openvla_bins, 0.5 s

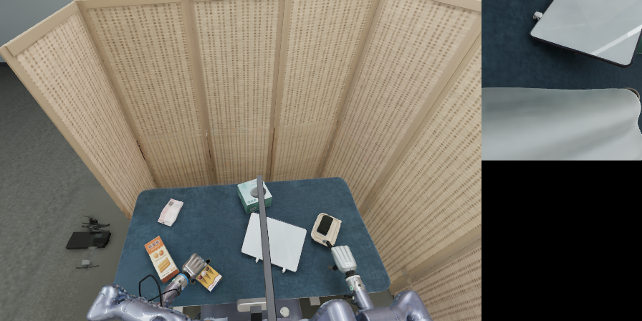R 408 443 1096, -53 28 80, -15 -96 24, 100, tips -31 73 135, -39 161 137, -45 75 100, -54 73 77, -71 74 70. L -201 548 1153, 11 68 73, 55 -65 52, 98, tips -1 74 137, 9 159 147, 22 79 88, 35 79 70, 53 83 64. Camera 1276, -3 -68 -74

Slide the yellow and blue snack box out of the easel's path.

128 128 128 128 128 128 255 128 128 128 128 128 128 128 128 128 128 128 128 128 128 128 136 133 132 123 129 137 255 128 128 128 128 128 128 128 128 128 128 128 128 128 128 128
